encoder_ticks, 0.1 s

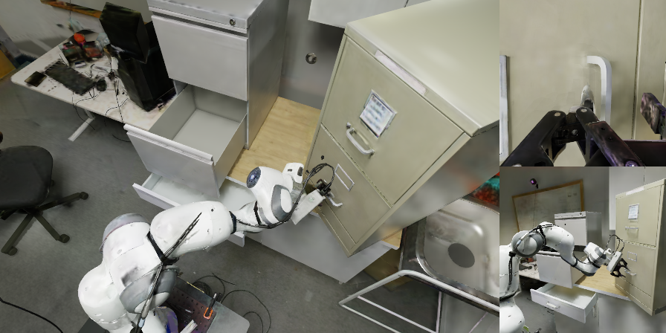R joints -9 10 -20 -113 -65 162 -21, 646 -366 222, 49 -62 -61, -52 35 -78, 44. Camera 97 -348 1117, 50 28 -82, 49 -87 0
1942,2161,1817,764,1310,3891,1810,44

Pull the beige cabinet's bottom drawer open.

1934,2196,1818,799,1325,3913,1809,44
